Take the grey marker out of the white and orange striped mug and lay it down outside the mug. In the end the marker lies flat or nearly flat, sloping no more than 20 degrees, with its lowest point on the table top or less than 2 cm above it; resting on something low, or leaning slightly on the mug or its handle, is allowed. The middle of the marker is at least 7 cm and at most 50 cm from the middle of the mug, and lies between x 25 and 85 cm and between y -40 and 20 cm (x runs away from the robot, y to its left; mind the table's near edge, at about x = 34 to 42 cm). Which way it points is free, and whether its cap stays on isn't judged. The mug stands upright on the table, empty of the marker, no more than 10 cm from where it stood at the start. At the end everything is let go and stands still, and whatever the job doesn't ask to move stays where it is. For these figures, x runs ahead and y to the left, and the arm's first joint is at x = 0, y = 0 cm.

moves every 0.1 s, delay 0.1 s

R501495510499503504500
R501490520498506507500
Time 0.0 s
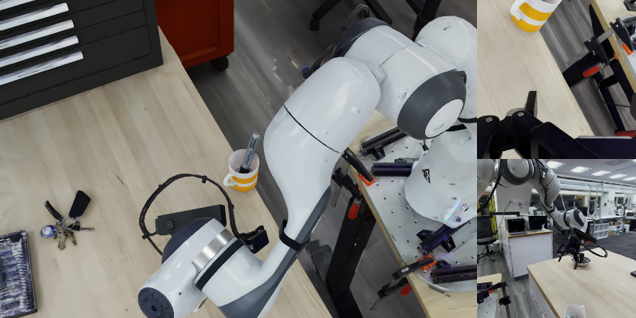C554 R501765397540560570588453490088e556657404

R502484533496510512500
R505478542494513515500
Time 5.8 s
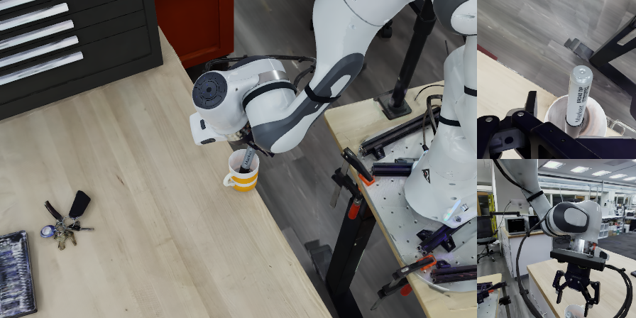C554 R507772458525591535582499443088e580632434

R501509512502496500500
R501506511502497500500
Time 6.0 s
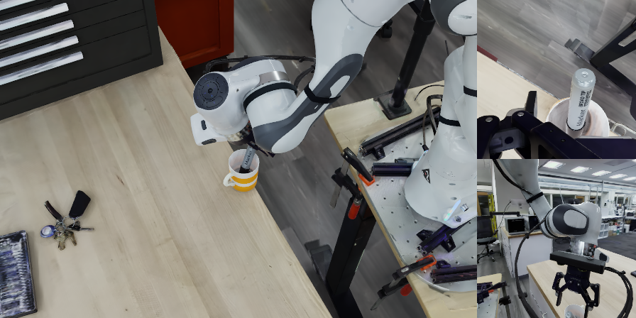C554 R507773459524590535583499444088e579633434

R500503510502497500500
R500501509502497500500
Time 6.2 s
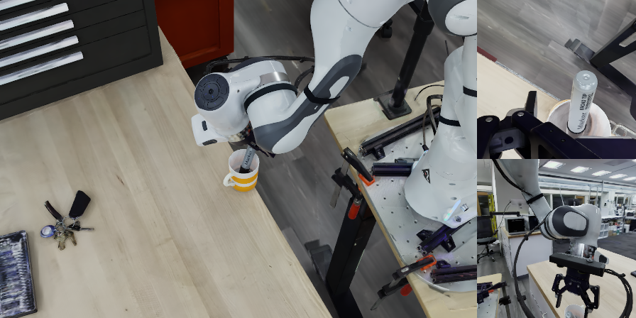C554 R507774459525590535583499444088e579633434

R499500508502497500500
R499500507502497500500
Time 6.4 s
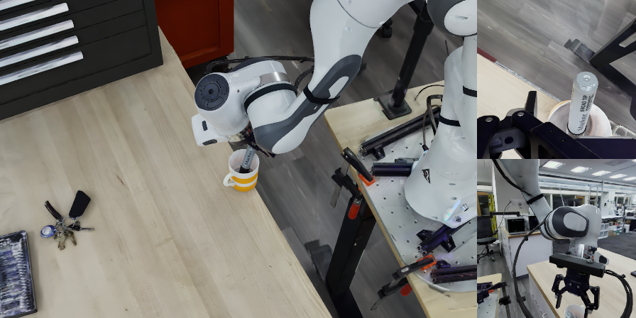C554 R507774459525590535582499443088e579633434

R499500507502496500500
R499500506501497500500
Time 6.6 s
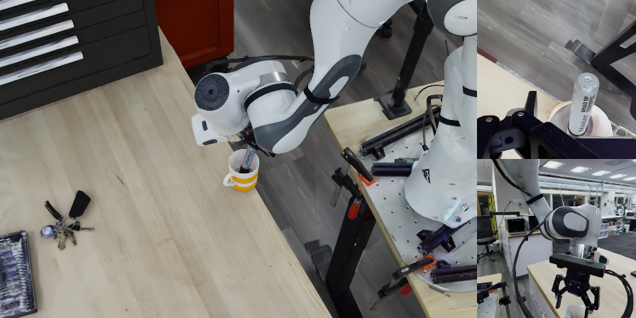C554 R507774460524590536583500444088e579633435

R500500504
hold
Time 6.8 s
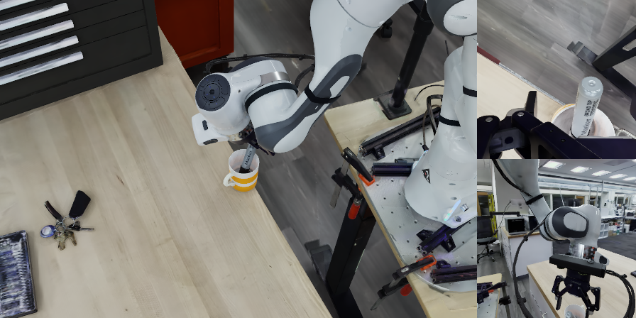C554 R507774461524590536584500445088e579633435

hold
hold
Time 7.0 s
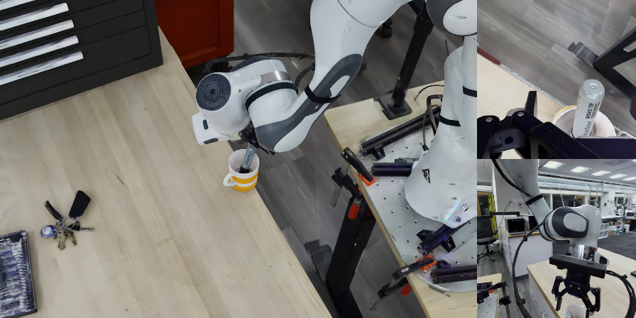C554 R507774461524590537584500445088e579633435

hold
R500499499500500500460
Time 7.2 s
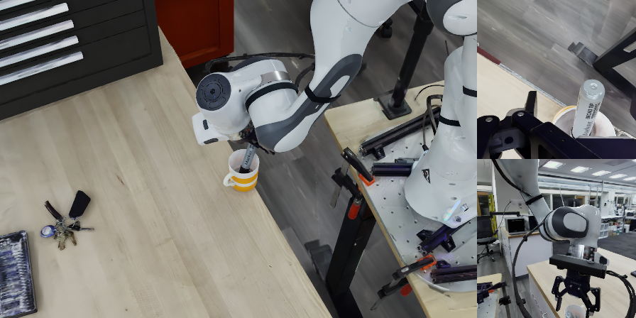C554 R507774461524590537584500446088e579633435

R500499499500500500460
R500499499500500500460
